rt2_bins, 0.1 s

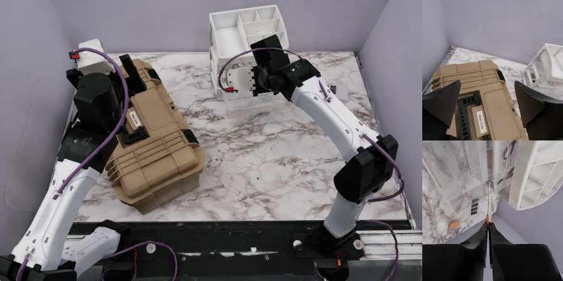R 437 -150 254, 67 4 -74, 73 14 67, 2. L 343 264 384, 98 16 -8, 17 -97 19, 87. Camera -165 41 952, 49 -1 -87, -2 -100 0

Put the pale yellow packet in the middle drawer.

0 129 135 125 129 129 130 253 128 128 128 128 128 128 0
